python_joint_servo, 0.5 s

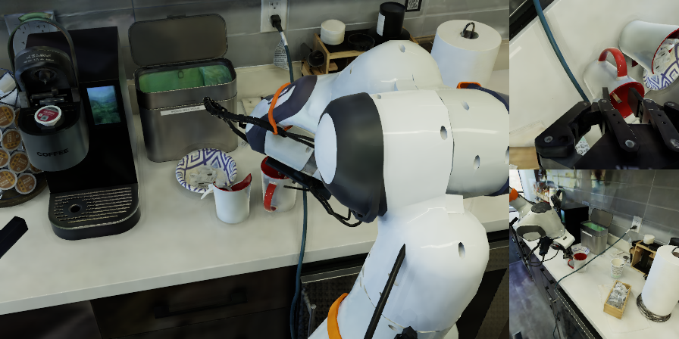R joints 20 -10 -21 -150 29 164 6, 522 -4 146, 41 19 -89, 48 79 39, 31. Camera -376 210 974, 74 -11 -66, -15 -99 0
arm.servo_j([0.352, -0.171, -0.372, -2.618, 0.504, 2.864, 0.096])
arm.gripper.move(0.031)

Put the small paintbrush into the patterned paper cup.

arm.servo_j([0.374, -0.101, -0.385, -2.572, 0.558, 2.873, 0.053])
arm.gripper.move(0.032)
